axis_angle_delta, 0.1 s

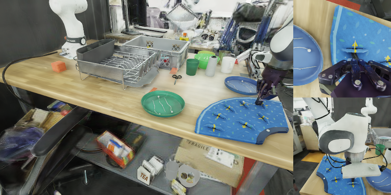R 487 -173 23, 2 3 -100, -81 58 0, 1. Camera 179 524 414, 75 -38 -54, -44 -90 2

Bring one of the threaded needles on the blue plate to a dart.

position: -0.3 0.1 0.5; rotation: -0.80 0.05 0.59 0.6; gripper: 0.0
